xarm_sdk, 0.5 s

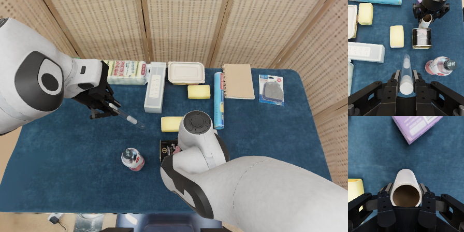R 397 -83 82, 0 -1 -100, -100 -2 0, 43. L 481 165 303, 0 -38 -93, -100 -2 0, 20. Camera 222 -18 850, 39 -1 -92, 1 -100 2
right.set_servo_cartesian([397.3, -82.8, 82.1, -179.7, -0.4, -88.6])
right.set_gripper_position(431)
left.set_servo_cartesian([480.7, 165.5, 303.2, 179.8, -22.2, -88.7])
left.set_gripper_position(198)

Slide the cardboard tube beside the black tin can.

right.set_servo_cartesian([422.2, -34.2, 87.9, -179.4, 0.0, -88.7])
right.set_gripper_position(31)
left.set_servo_cartesian([480.7, 165.6, 303.3, 179.8, -22.3, -88.7])
left.set_gripper_position(1)
